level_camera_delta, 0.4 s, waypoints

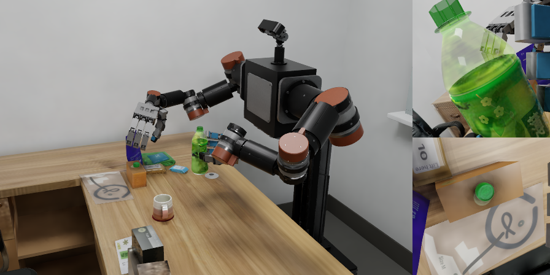R -270 720 1917, -22 97 8, 57 7 82, 74, tips -99 -54 142, -122 -144 145, -94 -160 142, -67 -176 139. L -15 660 1646, -100 1 9, 9 0 100, 37, tips -102 59 139, -108 130 141, -72 130 133, -33 121 109. Camera 914, 0 34 94, 100 0 0

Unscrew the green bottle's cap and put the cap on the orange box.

R500500500500500500503t500500500i500500500m500500500r500500500 L445590400497503494496t500500500i500500500m500500500r500500500
